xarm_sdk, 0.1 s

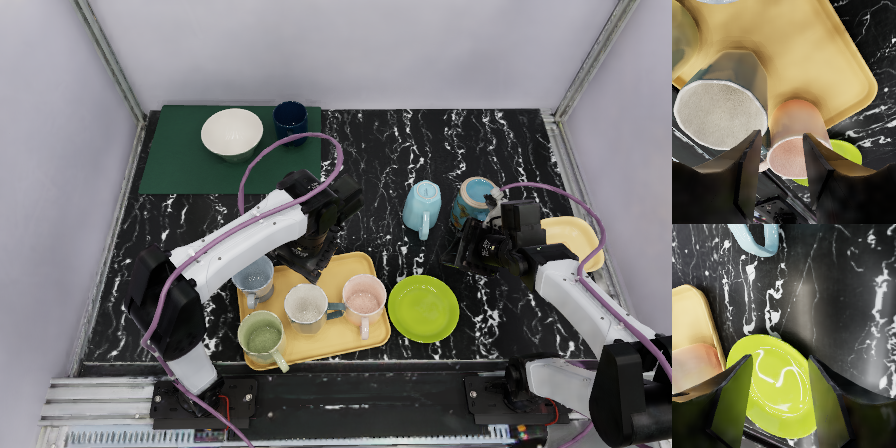R 257 -202 86, 53 40 -75, -4 -87 -49, 47. L 207 86 154, 11 17 -98, 88 -48 2, 34. Camera -164 53 958, 51 -1 -86, -1 -100 0
right.set_servo_cartesian([257.3, -201.7, 85.9, -147.0, -26.1, -18.9])
right.set_gripper_position(453)
left.set_servo_cartesian([206.7, 86.3, 154.0, 179.1, -11.8, 61.6])
left.set_gripper_position(325)

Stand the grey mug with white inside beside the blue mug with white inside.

right.set_servo_cartesian([257.2, -201.6, 86.1, -147.0, -26.1, -18.9])
right.set_gripper_position(458)
left.set_servo_cartesian([200.0, 91.1, 155.8, 180.8, -12.7, 61.3])
left.set_gripper_position(336)
